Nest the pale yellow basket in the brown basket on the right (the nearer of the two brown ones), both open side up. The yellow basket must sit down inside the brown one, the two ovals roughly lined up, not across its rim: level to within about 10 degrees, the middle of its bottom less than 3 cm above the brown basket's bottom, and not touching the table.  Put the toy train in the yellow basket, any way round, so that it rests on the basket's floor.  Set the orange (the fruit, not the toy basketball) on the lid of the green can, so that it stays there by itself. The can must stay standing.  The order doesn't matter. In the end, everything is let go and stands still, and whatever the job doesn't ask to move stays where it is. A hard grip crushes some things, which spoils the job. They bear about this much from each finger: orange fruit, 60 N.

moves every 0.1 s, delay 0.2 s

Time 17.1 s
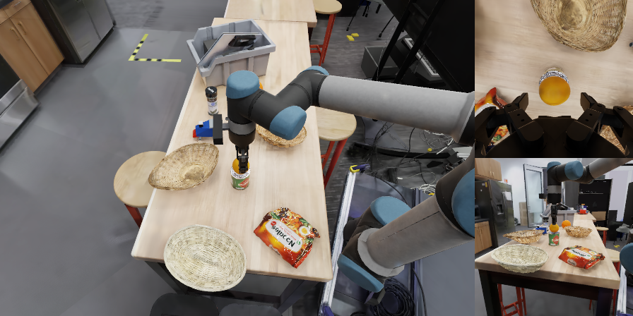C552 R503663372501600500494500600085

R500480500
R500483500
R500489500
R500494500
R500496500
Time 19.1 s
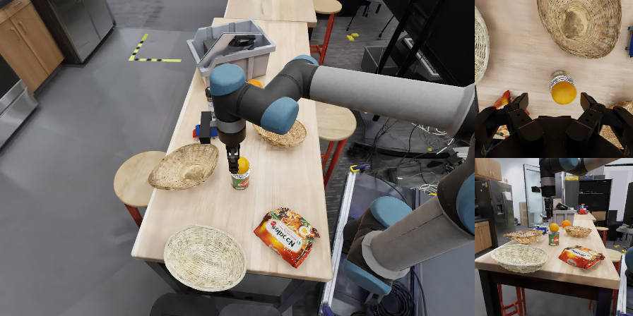C552 R495656363507600503500497600085

R467510447508508493500
R467510441510509493500
R468512435511508494500
R470513430513508495500
R474514427513507497500
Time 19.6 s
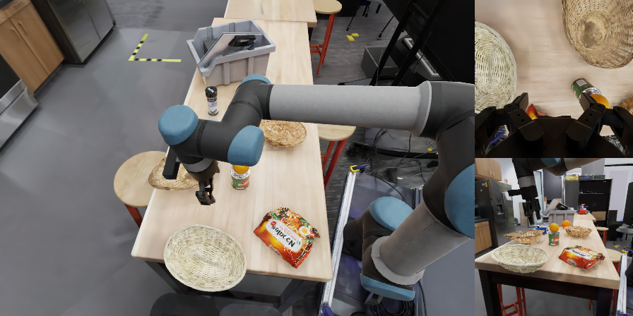C552 R480659338518597515512483598085

R478515425514507499500
R482515425514506501500
R486515427514505502500
R491515430513504503500
R495515436512504503500
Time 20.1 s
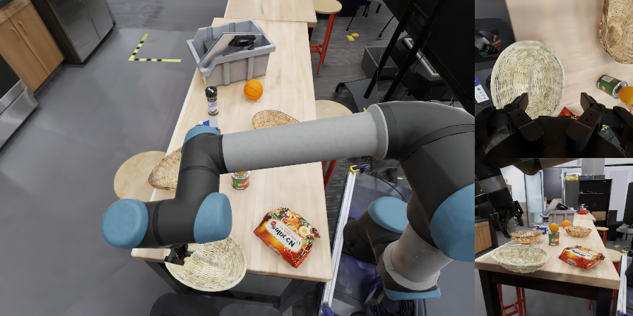C552 R471664305521592533522463590085

R498513443510503504500
R499511453508502504500
R500510465506501503500
R501508478504501502500
R501505490
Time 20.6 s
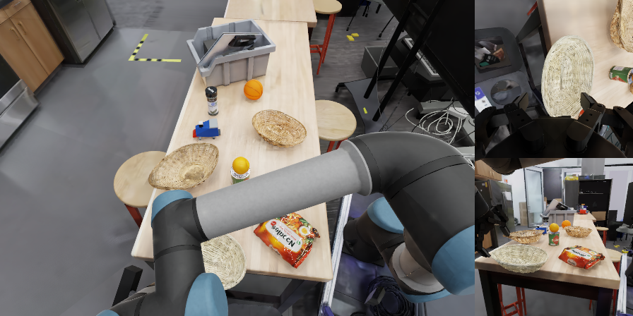C552 R469668281517587546528451583085

R500504497
R500503500
R500503500
R500503500
R500503500
R500502500
hold
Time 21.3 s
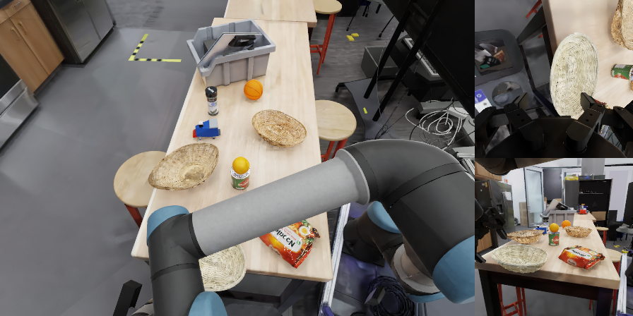C552 R470669279516587547529450582085

hold
R500507503500500499460
R500512505500500499460
R500515507500500500461
R501514507500500500475
R501511506500500500488
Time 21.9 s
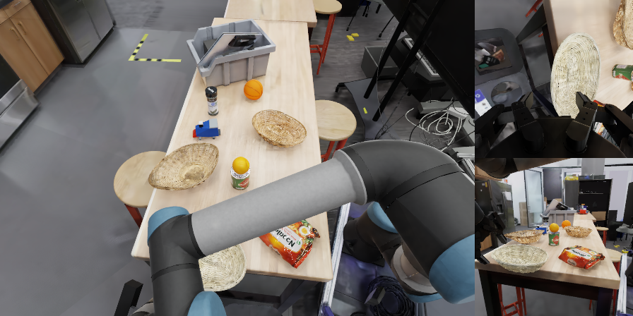C552 R469673280517587547529450582057

R501509506
R501509505
R501509506
R501508505
R501508506
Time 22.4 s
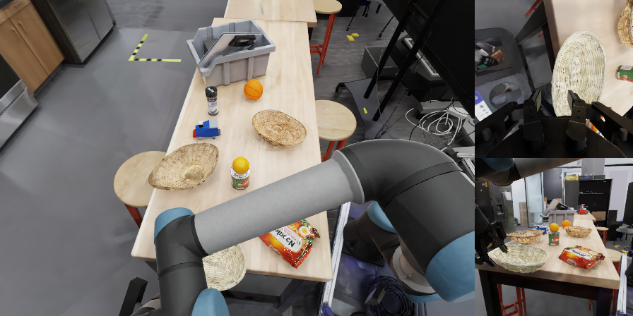C552 R470677282516587547529450582045

R502507505
R501507505
R501505504
R501505504
R501504504
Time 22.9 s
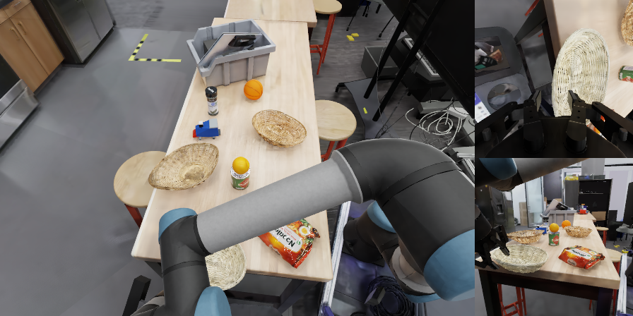C552 R470680283516587547529450582045

R501504504
R501503503
R501503503
R501502503
R501502503
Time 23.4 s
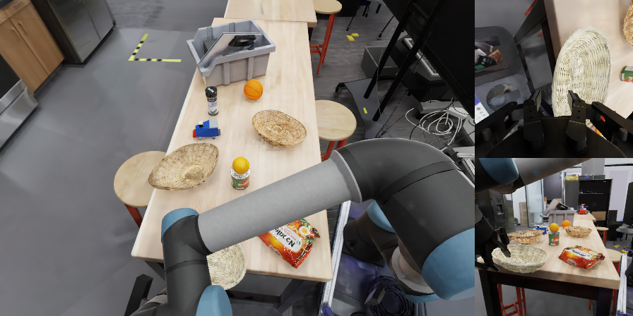C552 R471682284517587547529450582045

R501502503
R500502503
R500502503
R501502502
R501502502
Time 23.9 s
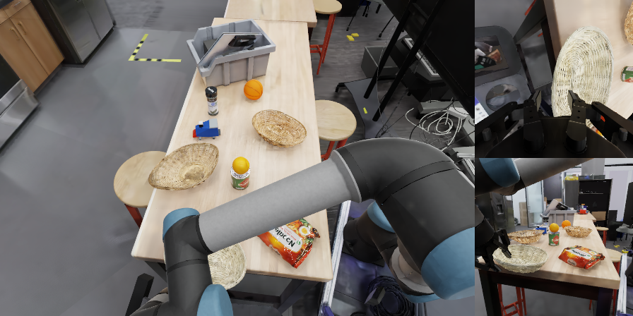C552 R471683285517587547529450582045

R501502503
R501502503
R501503503
R501502502
R500500502
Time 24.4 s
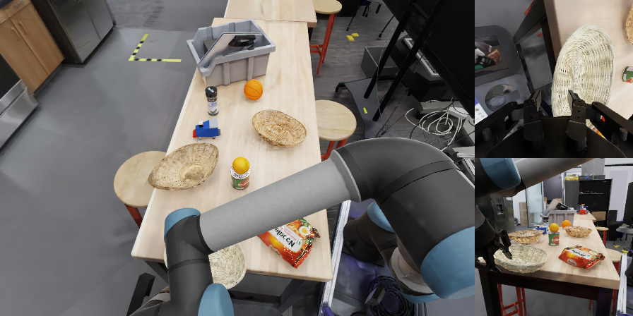C552 R471684286517587547529450582045

hold
hold
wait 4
R500500500500500500460
R500500500500500500460
R500500500500500500460
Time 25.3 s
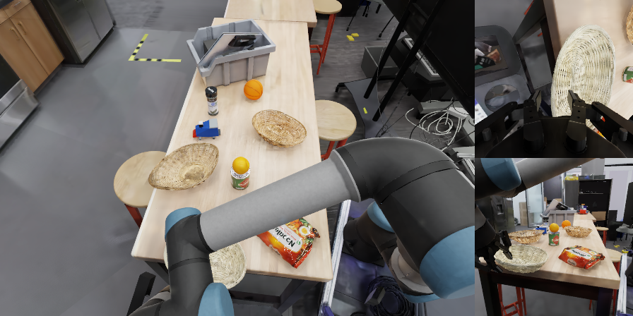C552 R471685286517587547529450582044

R500500500500500500470
R500500500500500500484
R500500500500500500493
R500500500500500500493
R500500500500500500493
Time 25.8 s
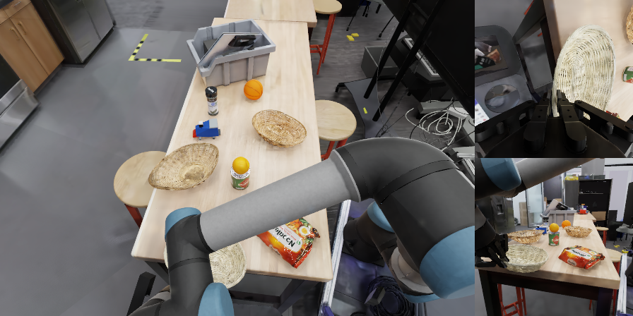C552 R471684286517587547529450582007

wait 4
R500494500
R500488500
R500484500
R500483500
R500482500
R499486500
R499492500
R499497500
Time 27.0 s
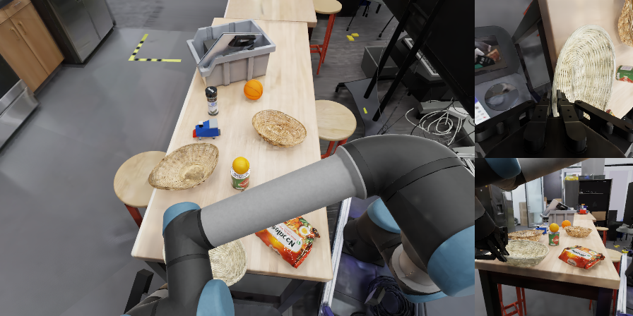C552 R471678286517587547529450582007

R499498499
hold
hold
hold
hold
R498494511
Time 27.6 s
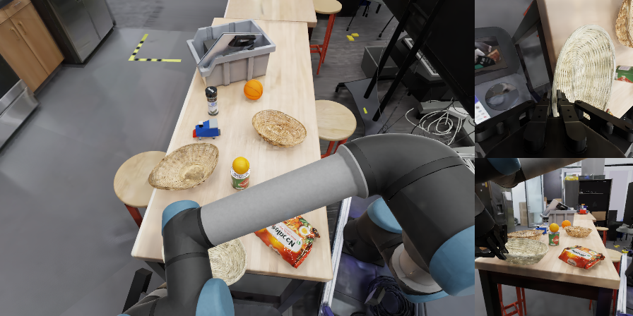C552 R471677286517587547529450582007

R494478540498500500493
R492457580497501500493
R497439614495502501493
R510430633496502501493
R512453590497501501493
R522455586498501501493
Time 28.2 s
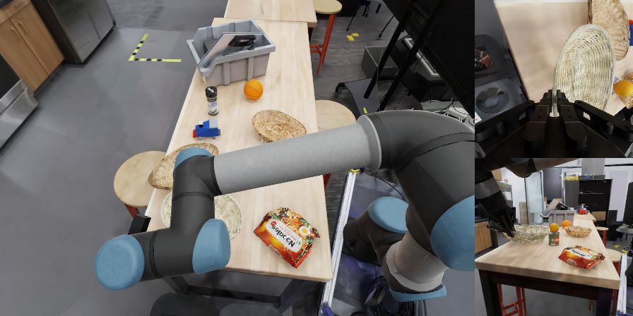C552 R470658322517589542531455584007

R530456584
R541448599499502501493
R531467562
R516486527
R505498506
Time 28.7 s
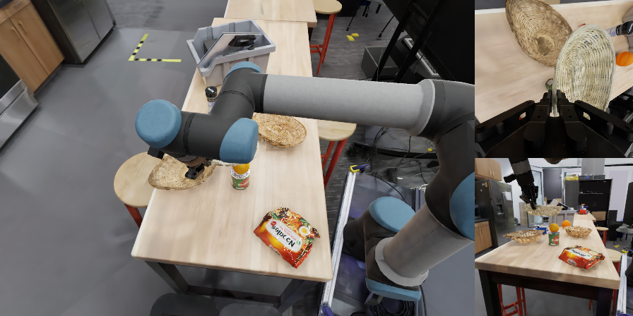C552 R482637359516590540533457584007

R501502500
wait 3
R504504508
R513513528
R528525554501501501493
R546536575
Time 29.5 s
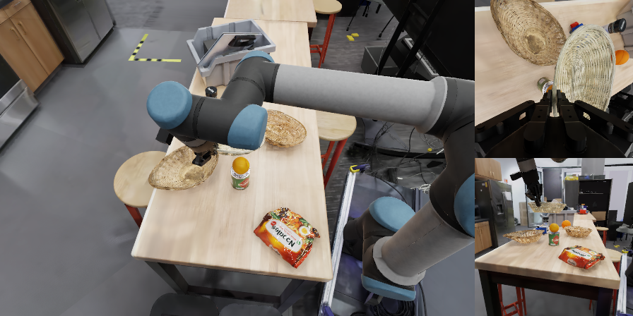C552 R485638364516590540533457584007

R564543585503502500493
R578546583503502499493
R584544572504502498493
R582539556504502498493
R570531538503501498493
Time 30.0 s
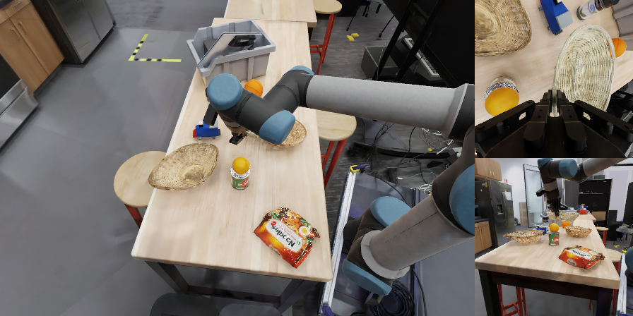C552 R513657399517589543535454581007

R547520522502501498493
R522509509
R505502502
hold
hold
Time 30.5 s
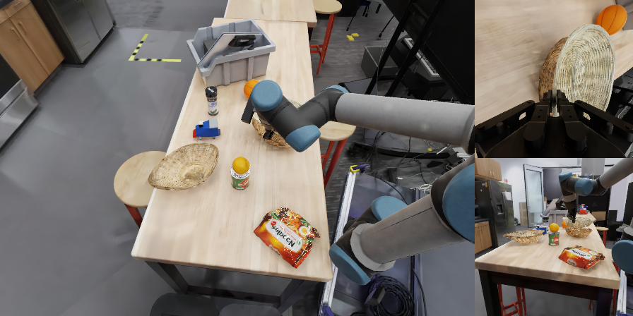C552 R532665409520587546534450580007

hold
R498505502500504501493
R497509504500508501493
R496512505500510500493
R496511504500509499493
R496509503500507500493
R497509503500504500493
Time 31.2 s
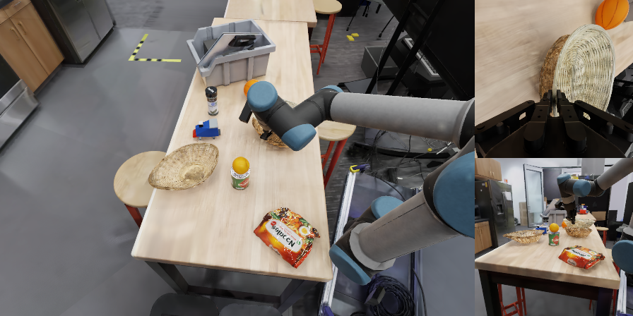C552 R531668410525587543543450576007

R498508502
R498509502
R499508501
R499508501
R499508500
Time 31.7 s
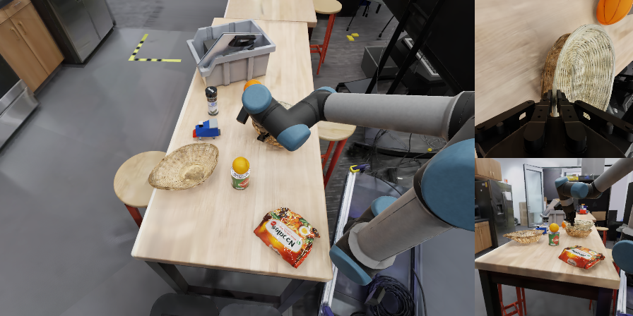C552 R531672411526587543545450574007

R499508500
R499507500
R499506501500501500493
R499506501
R499505500
